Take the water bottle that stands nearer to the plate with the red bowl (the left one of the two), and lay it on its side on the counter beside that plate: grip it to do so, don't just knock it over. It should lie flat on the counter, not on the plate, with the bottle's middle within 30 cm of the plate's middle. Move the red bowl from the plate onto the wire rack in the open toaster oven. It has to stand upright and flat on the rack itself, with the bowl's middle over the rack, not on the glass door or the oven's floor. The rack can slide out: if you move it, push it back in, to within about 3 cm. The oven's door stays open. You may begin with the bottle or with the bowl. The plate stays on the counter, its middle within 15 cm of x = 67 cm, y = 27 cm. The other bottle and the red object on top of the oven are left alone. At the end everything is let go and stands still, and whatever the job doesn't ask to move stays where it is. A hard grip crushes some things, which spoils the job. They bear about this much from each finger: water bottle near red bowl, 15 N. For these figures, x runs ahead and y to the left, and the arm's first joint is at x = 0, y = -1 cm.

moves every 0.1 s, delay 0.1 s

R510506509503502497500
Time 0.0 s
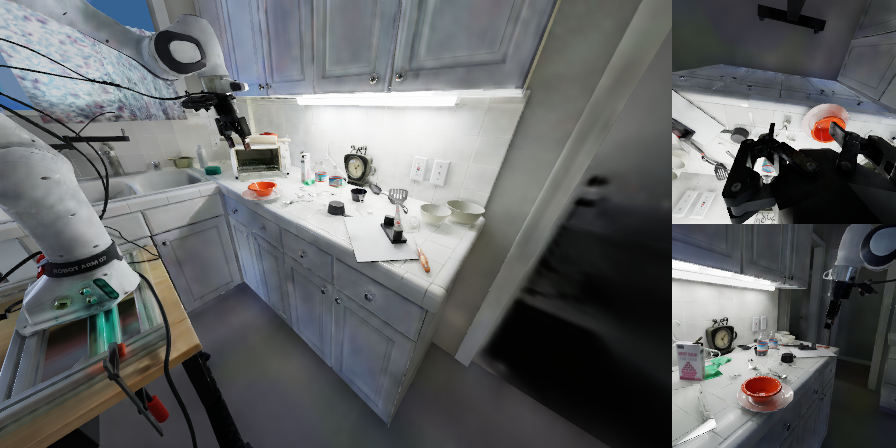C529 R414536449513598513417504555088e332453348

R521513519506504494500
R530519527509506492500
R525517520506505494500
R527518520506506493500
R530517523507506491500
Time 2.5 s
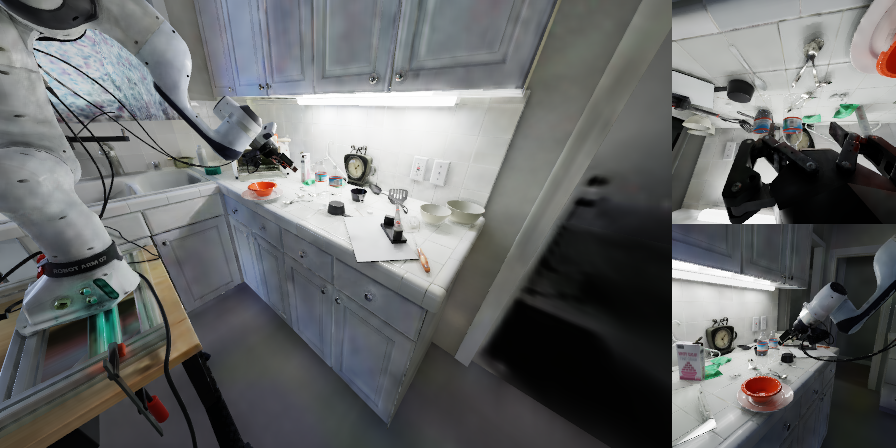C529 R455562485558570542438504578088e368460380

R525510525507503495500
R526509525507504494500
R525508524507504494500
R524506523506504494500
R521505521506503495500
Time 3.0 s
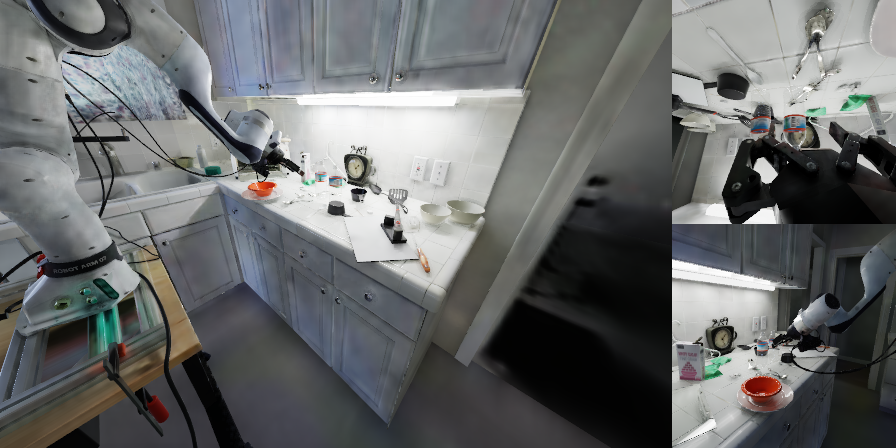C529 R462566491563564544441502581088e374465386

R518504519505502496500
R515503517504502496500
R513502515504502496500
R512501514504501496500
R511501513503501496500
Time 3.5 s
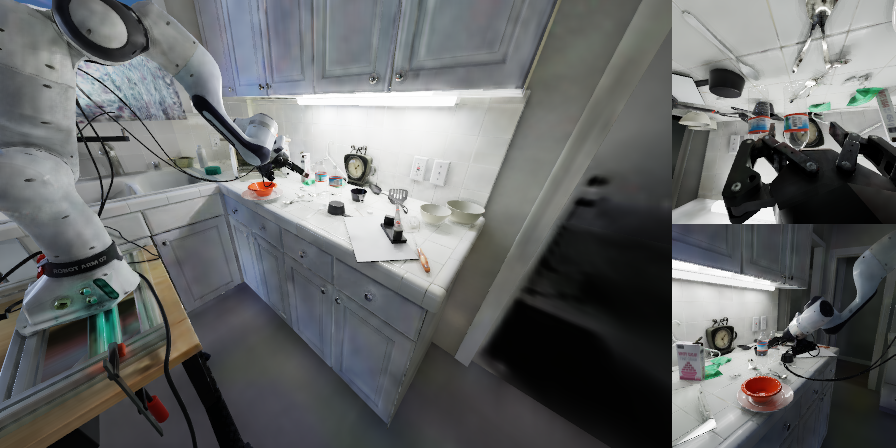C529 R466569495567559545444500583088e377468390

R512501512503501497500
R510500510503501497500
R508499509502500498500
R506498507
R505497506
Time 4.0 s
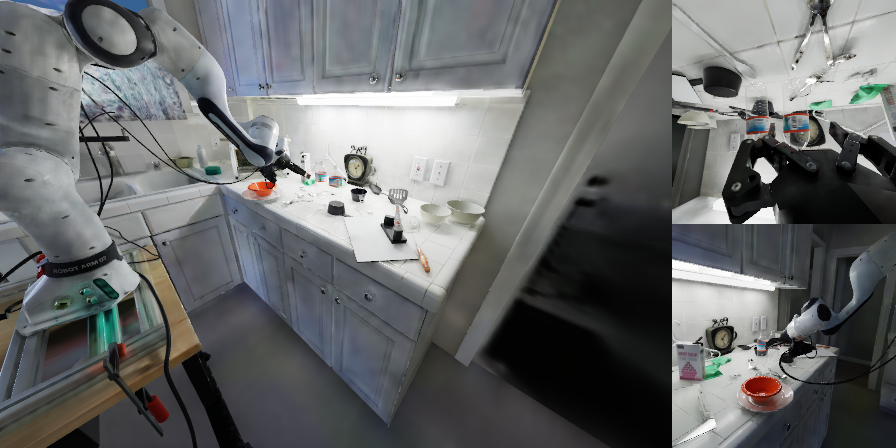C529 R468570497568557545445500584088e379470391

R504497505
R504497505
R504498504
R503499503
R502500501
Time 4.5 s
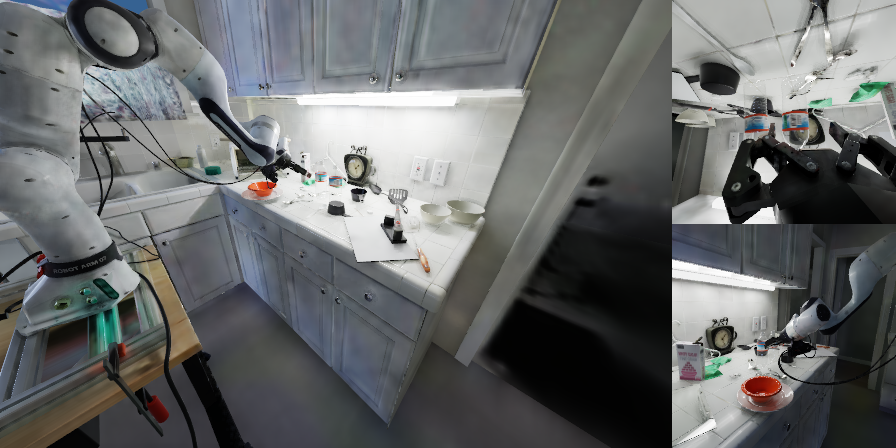C529 R469569498569556546445500583088e379470392

hold
hold
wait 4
R506506507501507498500
R513513514502514496500
R520521520503519496500
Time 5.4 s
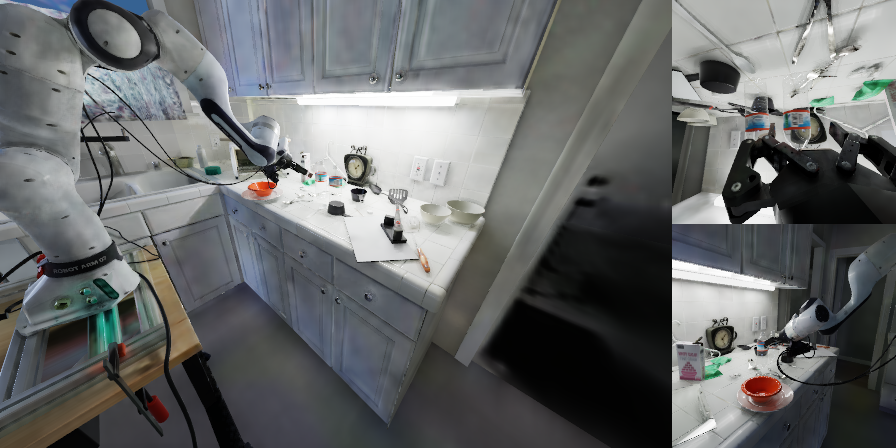C529 R471569499571555544448500585088e380471393

R522528525503521496500
R527530525502516498500
R530530523501510500500
R525523516500506501500
R524517511499503501500
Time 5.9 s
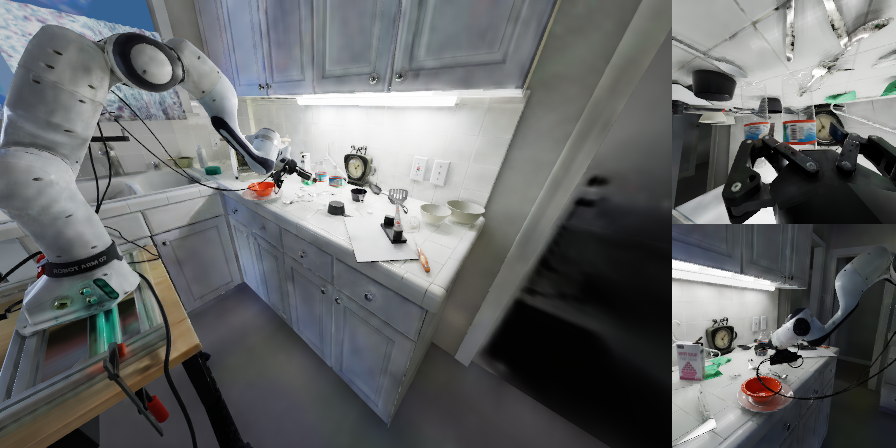C529 R480578507582549531465499594088e384480402

R520513508
R516510506
R513509504
R508507503498500501476
R504506502498500502476
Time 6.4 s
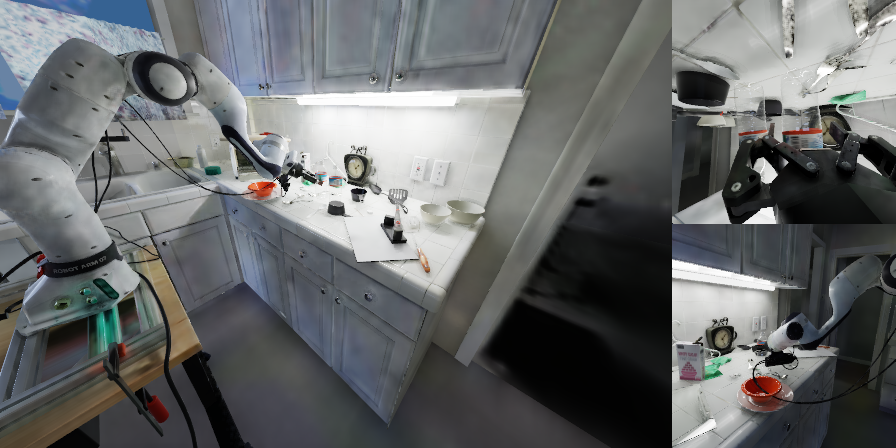C529 R485581509582548530467498594087e388486405

R502505501498500502479
R501504500497500502488
R500504500497500502500
R500504499497500502500
R500504500
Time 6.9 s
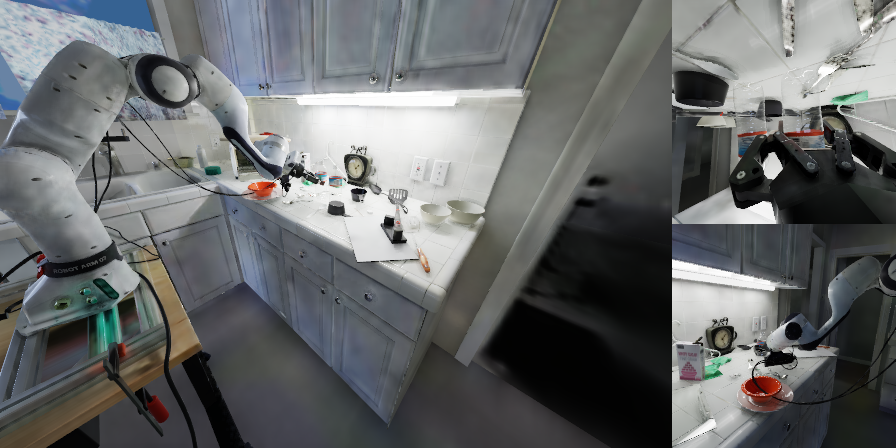C529 R486581509582549529467499595064e388487405

R499503501
R499502501
hold
hold
hold
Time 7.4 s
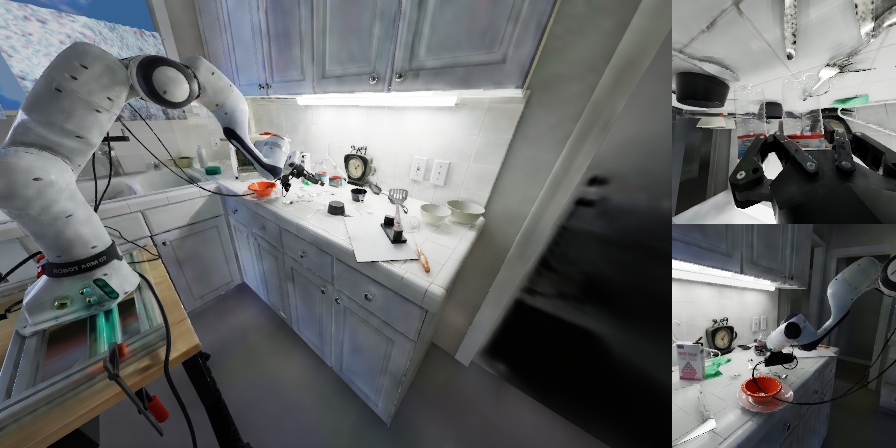C529 R486582509582550528467500594064e388487406

R500495500
R500491500
R500482499
R500473499
R499476497
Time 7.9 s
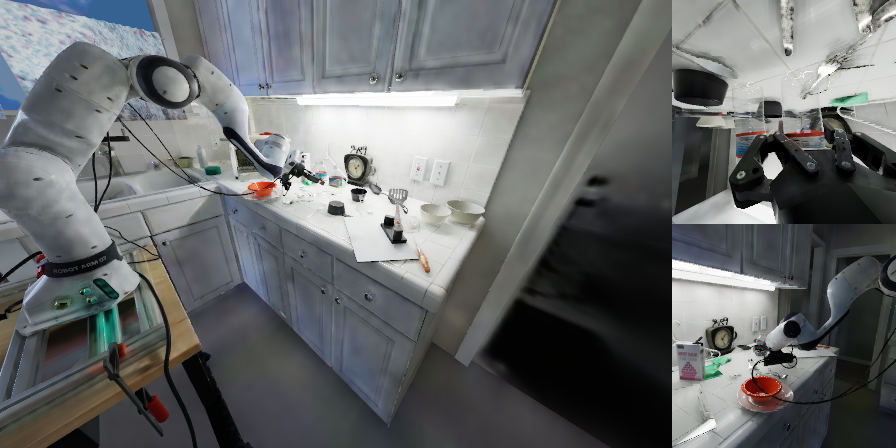C529 R486580510581551528467500594064e388487406

R498481496
R497488494
R496494493
R496496493
R496496493
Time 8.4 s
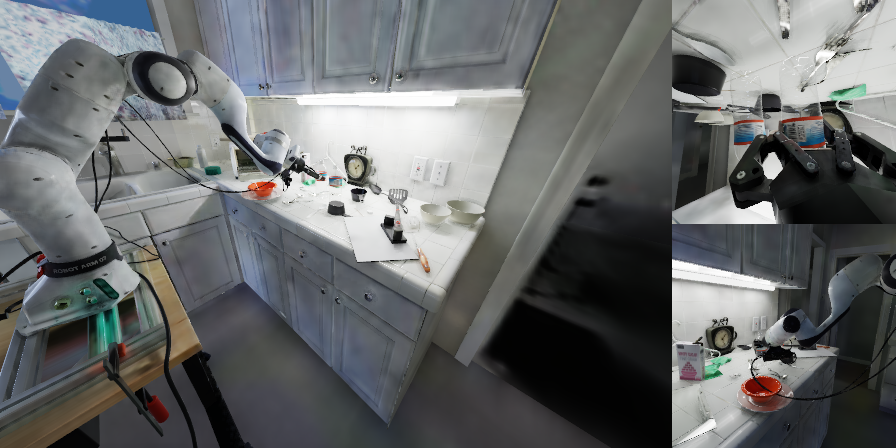C529 R487576511582550529467500594064e387486405

R496497493
R496497493
R497498494
R499499496
R499500498
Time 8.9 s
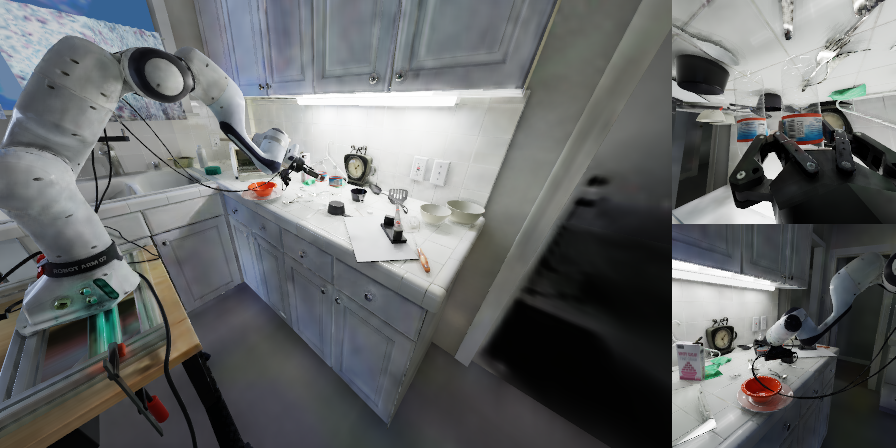C529 R486575509582550529467500594064e386484404

hold
hold
R500501502
R501501502
R501501501
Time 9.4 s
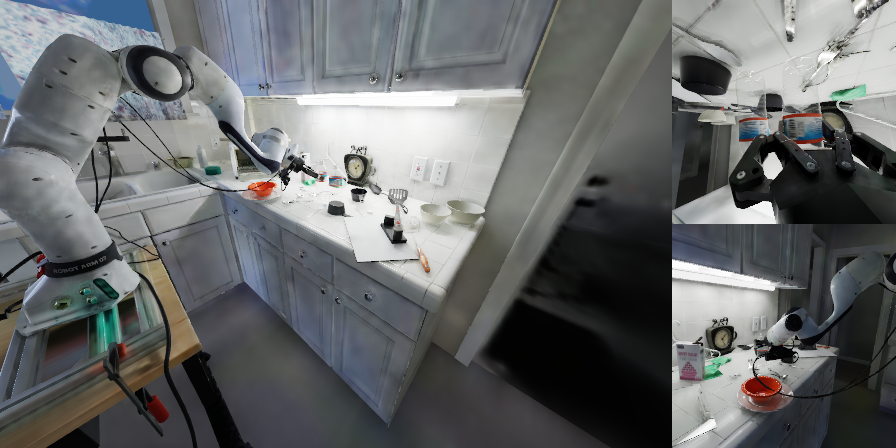C529 R486575509581551529467500594064e386484404

R502501501
R502501501
R501501501
R501501502
R501501502
R501501501
R502501501
R502501501
R502501501500500499516
R502500501500500499516
R501500502501500499512
R501499502
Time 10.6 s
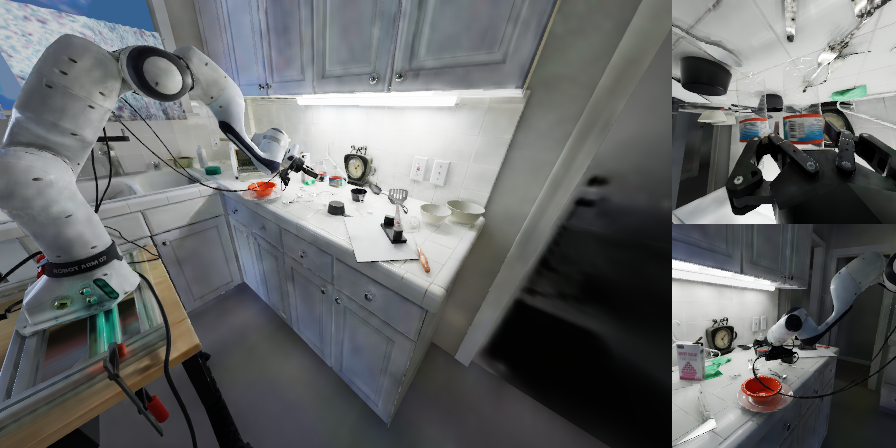C529 R486575508581551528467500594078e386484404

R501499502
R501499502
R501499502
R501499502
hold
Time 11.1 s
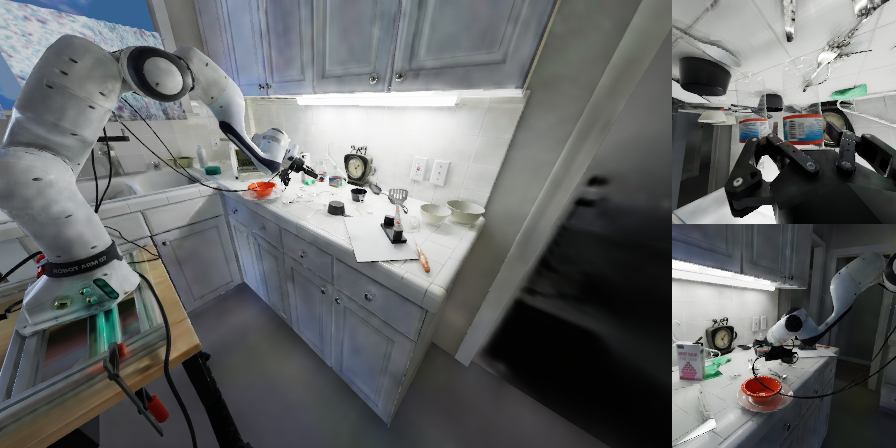C529 R486575509582550529467500594079e387484404

hold
hold
hold
R500507501499495500500
R501514502499490500500
R502521503500486501500
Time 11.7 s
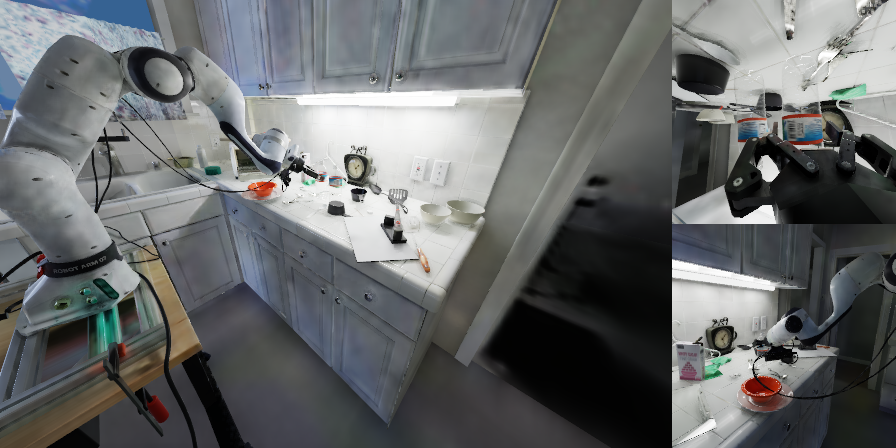C529 R486575509582549530465500594079e387485404

R504524502500484502500
R505519500500488503500
R504512500500493503484
R501505502500496502484
R498501503501497502488
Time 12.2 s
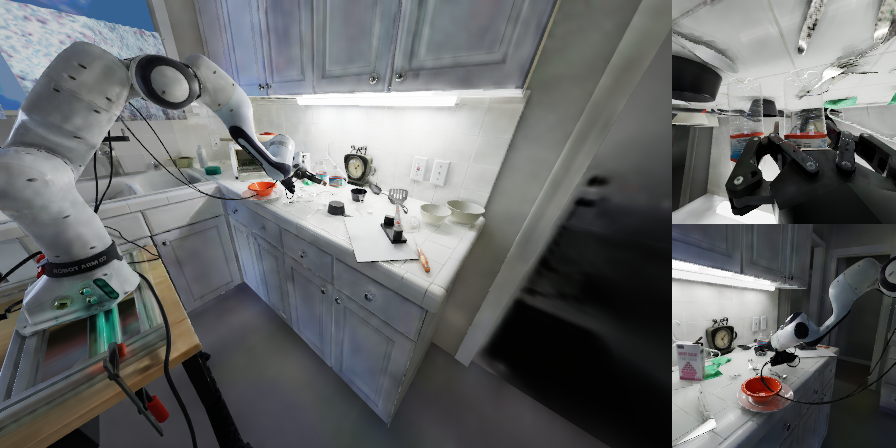C529 R488582509577549540453501588071e391488403

R497499503501498502500
R497500502
R498500500
hold
hold
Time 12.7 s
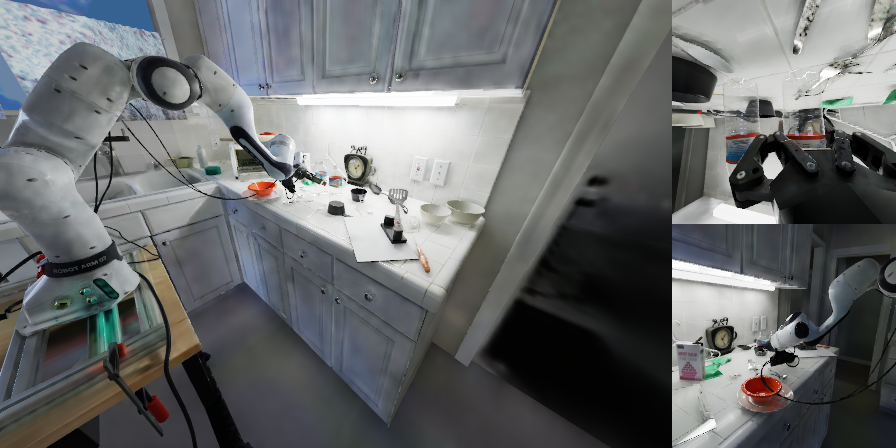C529 R487582511576550542451500587064e391488403

R501500498
hold
hold
R500496499
R500493499
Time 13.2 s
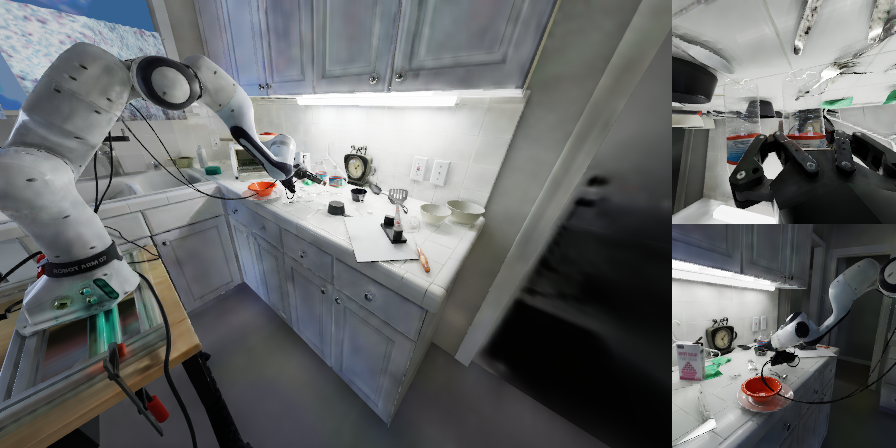C529 R487582510575550543451499587064e391488403

R499484500
R499477499
R499479498
R498484497
R498490496
R497495495
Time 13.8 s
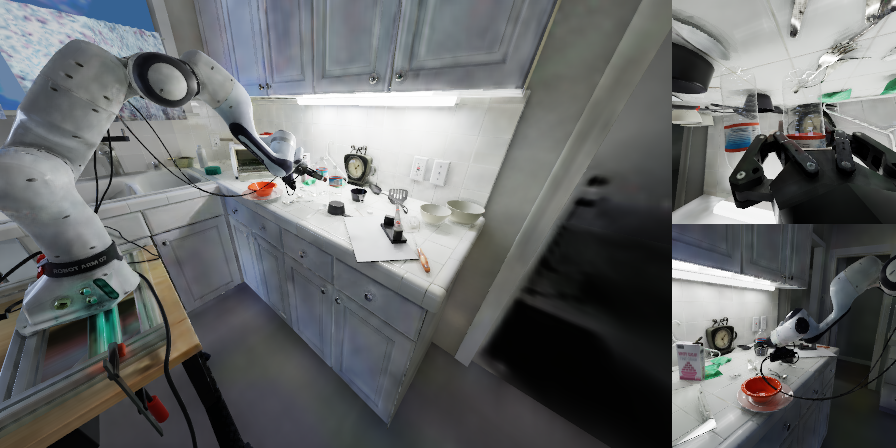C529 R487577511575549544451498587064e390487403

R497497495
R497498495
R497498495
R497499495
R498499496
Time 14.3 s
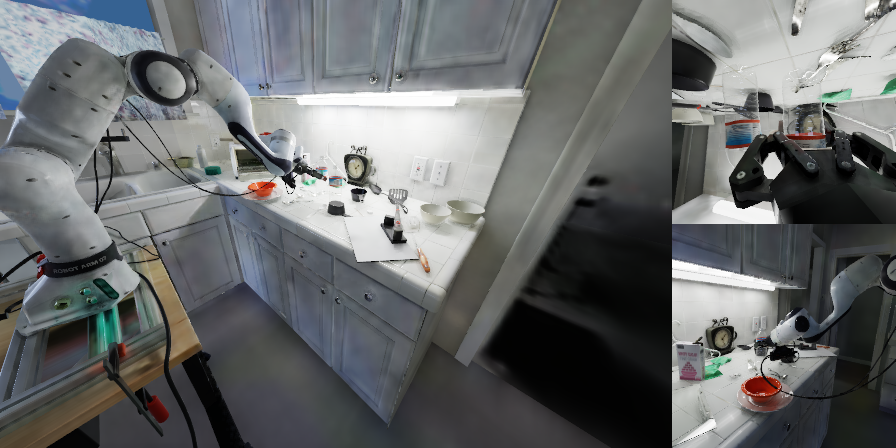C529 R487576511575550543451499587064e390486402

R499500498
hold
hold
hold
hold
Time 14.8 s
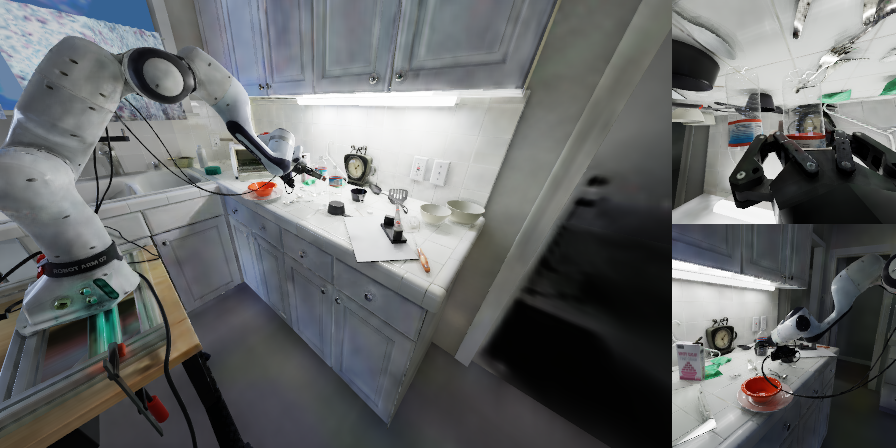C529 R487576510575550542451500587064e389485402

hold
R497495503506504503500
R492491506511509507500
R485488511516513510500
R479487514518515512500
R474489516518516513500
R471492516518517514500
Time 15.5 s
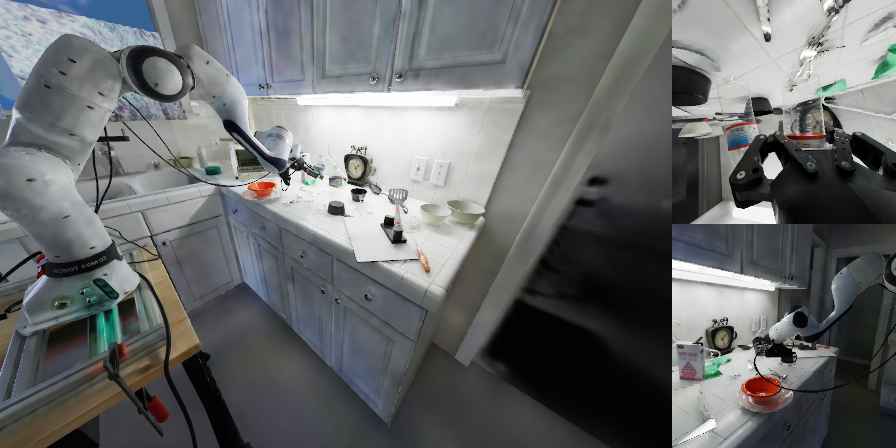C529 R483573513575552541462483591064e388484402

R468495517517517515500
R466497518517517516500
R465500519516517516500
R465501519515518517500
R464503520514518518500
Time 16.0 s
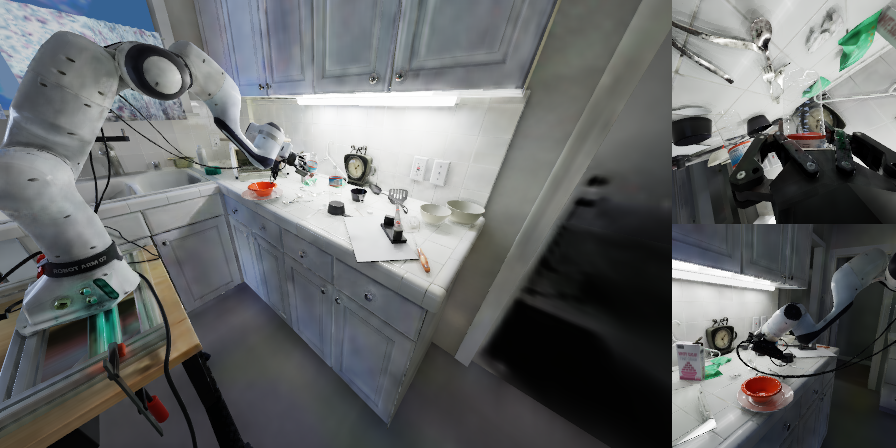C529 R471572521571559538486459590064e386482403

R464505521514517518500
R464507521513517519500
R466509522513517519500
R467512522512516520500
R468514524512516521500
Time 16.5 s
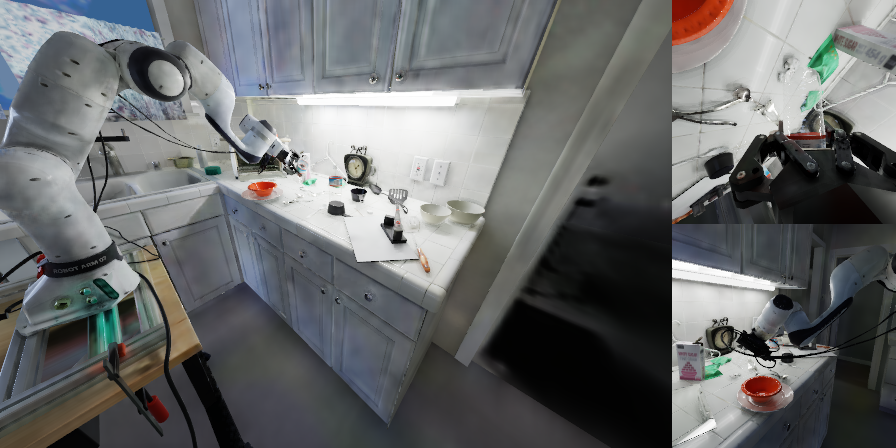C529 R457573528562570535515445582064e383482404

R471516525511515522500
R473517526510515523500
R477517526510515524500
R480518526510514524500
R483519525509513525500
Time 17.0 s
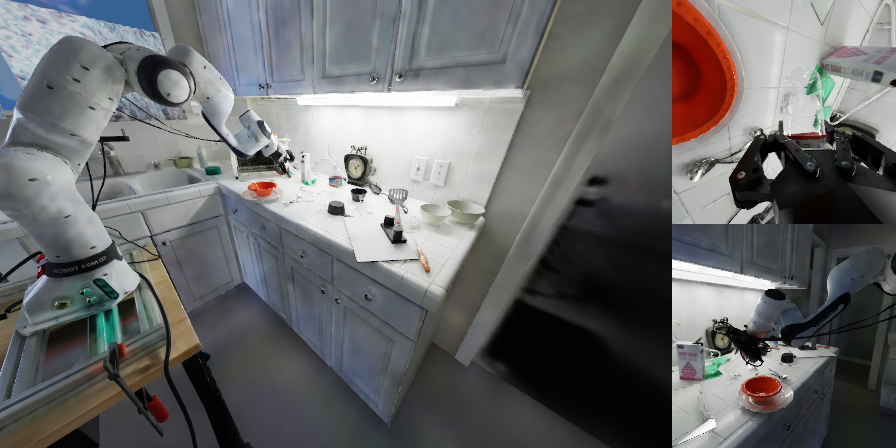C529 R442578535544583535546446570064e385485406

R485519524508512525500
R487519523507511526500
R488519522507510526500
R490519521506509527500
R492520519506508527500
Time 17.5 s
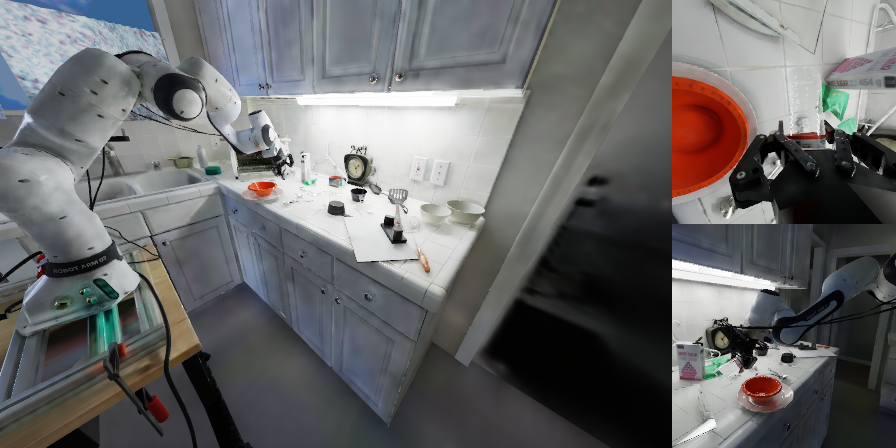C529 R434584539521590537570459559064e391491407

R494520518505507528500
R496520517505506528500
R499520516504506529500
R501519514504505528500
R504514513503504521500
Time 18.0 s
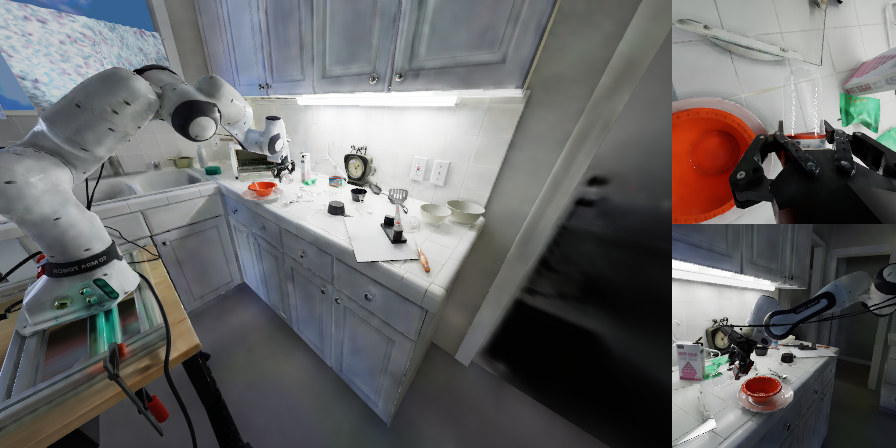C529 R430590542496591540582480554064e397500406

R505513512503503517500
R505512511502503513500
R504511510502503512500
R505510508501503511500
R506510507501503508500
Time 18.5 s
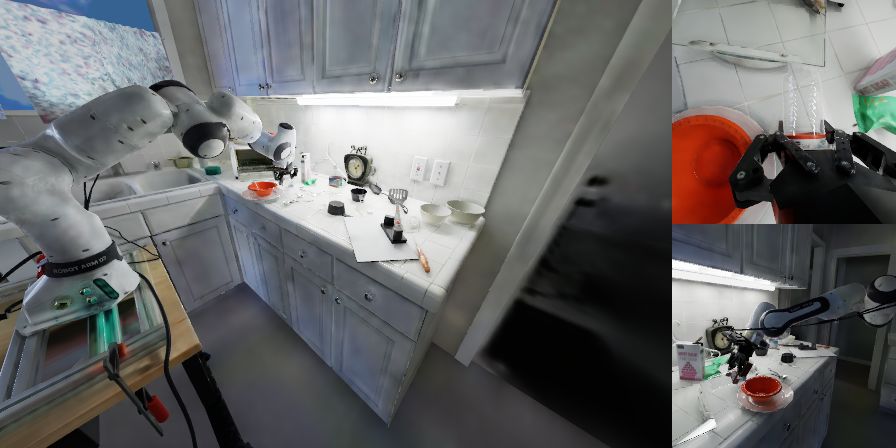C529 R429595543481588542585494552064e402509407

R508510505501502506500
R508509505501502504500
R507506504500502504512
R507503504500503503512
R507502504500503503508
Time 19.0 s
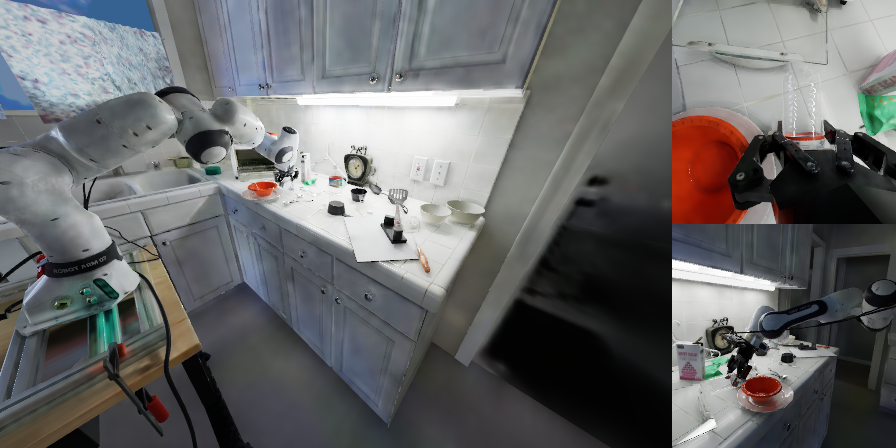C529 R429598544477587543585496552071e402512407

R507501504500503503500
R507502503500503503500
R507502503500502502500
R505502503
R502501503
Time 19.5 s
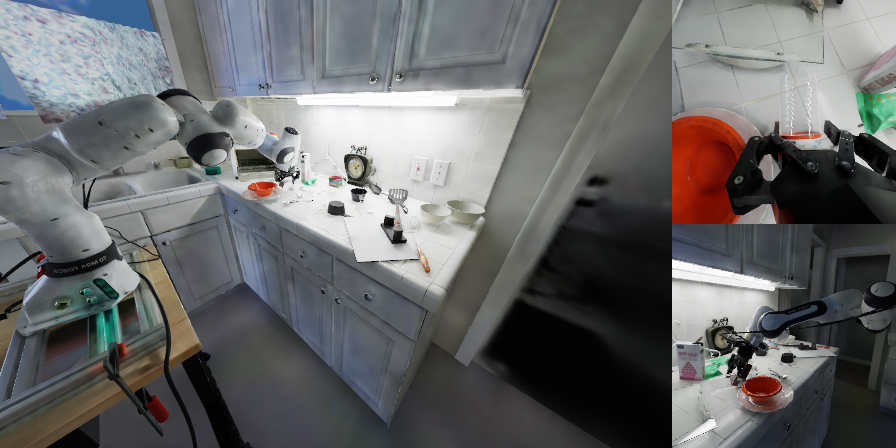C529 R430598544476587543586498551075e403514408

R500500502
hold
hold
hold
hold
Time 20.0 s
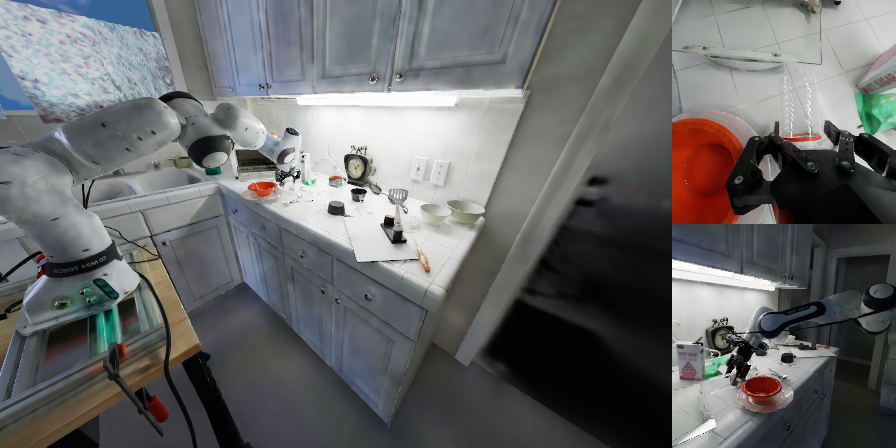C529 R431598545476586544586498551075e403515408

R501500498
R501500498
R501500498
R501500498
R501500498
R501500498
R501500498
R501500498
R501500498
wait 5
R502491494502497497500
R504482489505495494500
R505470480510490490500
R505461474514486486500
R500459466515484484500
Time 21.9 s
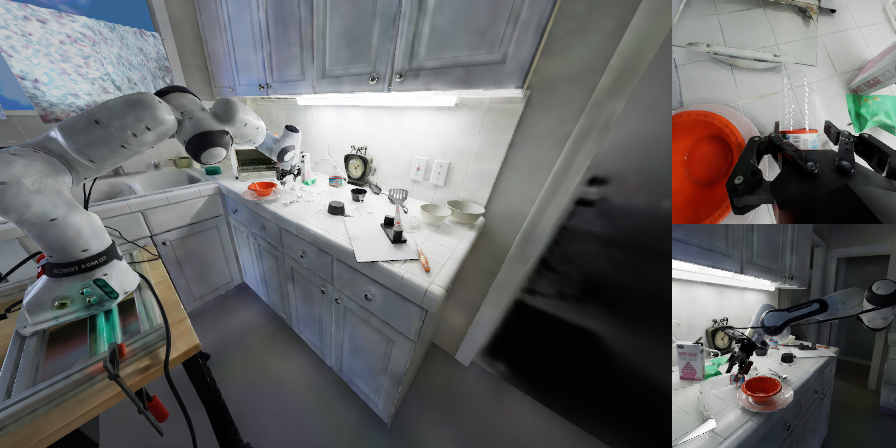C529 R433593543478585547584492554075e404511404

R495461461516483483500
R489466459516482483460
R484469458516482483460
R481473458516482482460
R480475458517482482468
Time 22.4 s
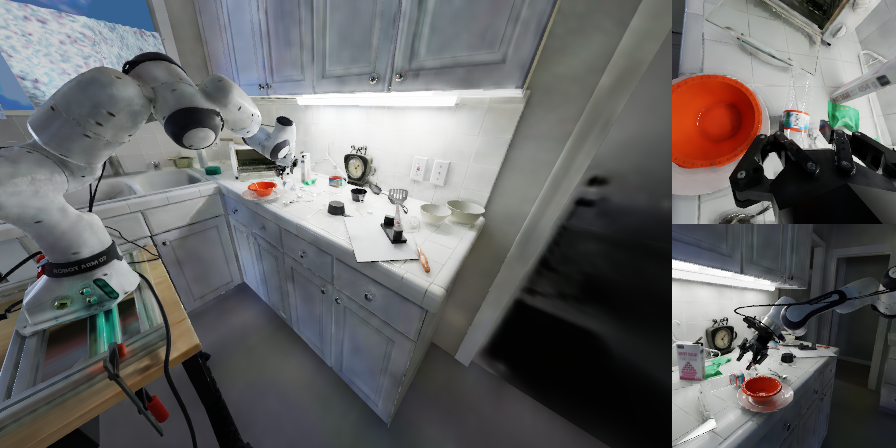C529 R434580531484579559569466564058e409498385

R478478458518482482477
R478479459518482482486
R478482459519483481495
R478482461519483481500
R477484462520483482500
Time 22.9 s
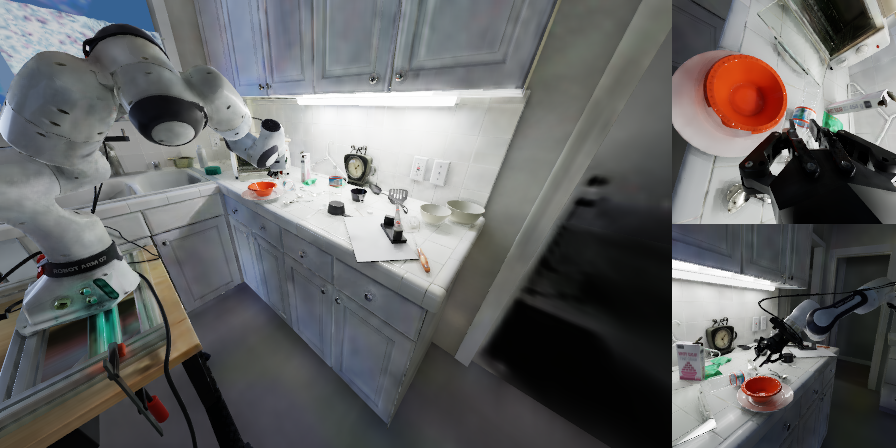C529 R428576515485571569545443569030e412494366

R476484464521483483500
R477486466522483483500
R478487467523483483500
R481488471523484485500
R485487476523485487500
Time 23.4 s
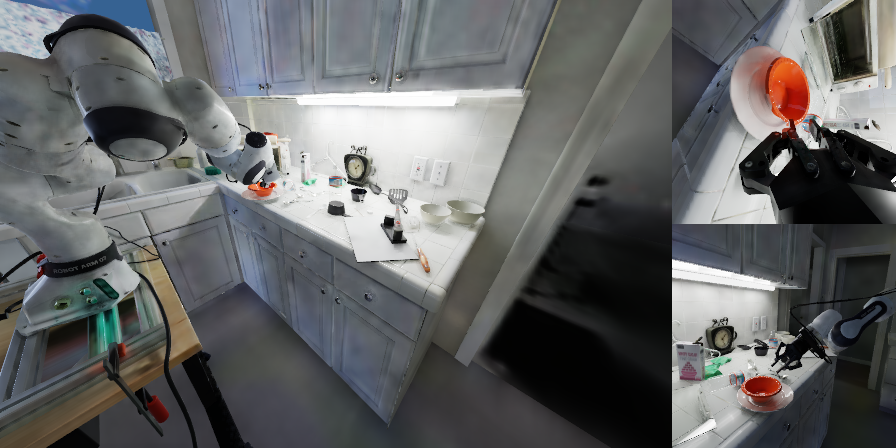C529 R419580496483562576514425564030e414499346

R489484483521488488500
R495479494518492492500
R498479497516494492500
R500481499515495492500
R501483499514495492500
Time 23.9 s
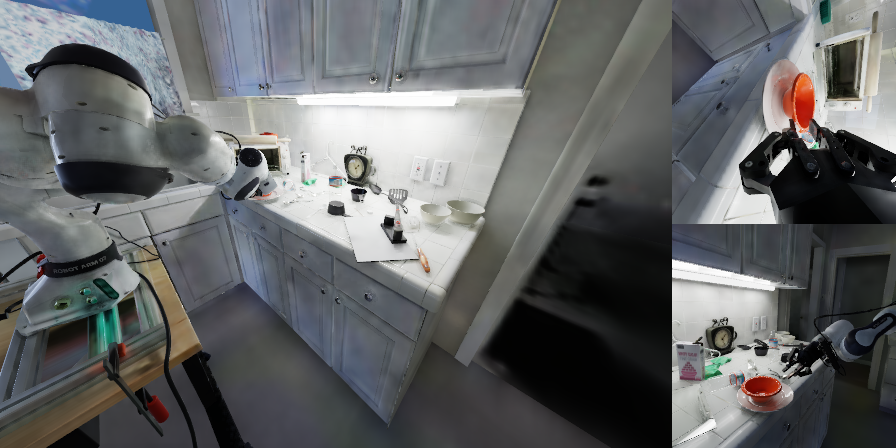C529 R414582489477553581500416555030e415511333

R503485498513496493500
R504486498512497494500
R505486498511497494500
R505486498510497493500
R505487498510497493500
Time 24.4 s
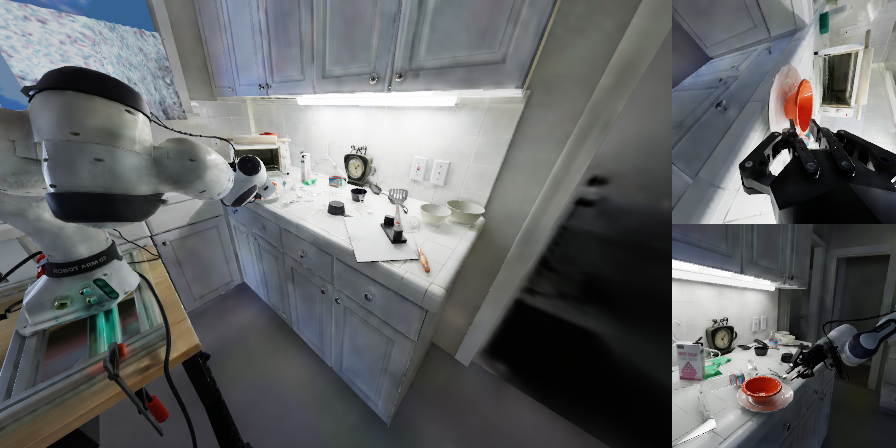C529 R412583486476549584495413550030e415517328

R506486500509498494500
R507485502508499495500
R508484504507500496500
R509484504506500496500
R509484504506500496500
